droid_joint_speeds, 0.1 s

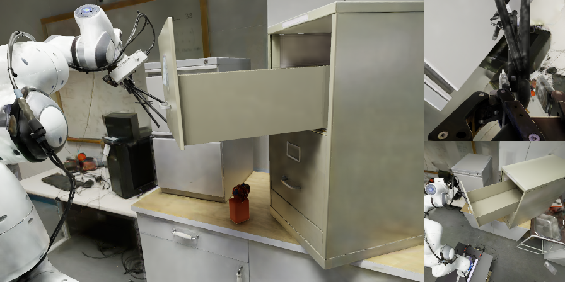R joints 2 -10 25 -90 9 133 -50, 568 336 605, 68 44 -59, -74 39 -55, 33. Camera -177 -528 627, 81 53 -25, 53 -84 -6

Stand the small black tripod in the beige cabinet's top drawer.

[-0.02, 0.12, -0.14, 0.59, 0.09, -0.28, -0.27, 1.00]
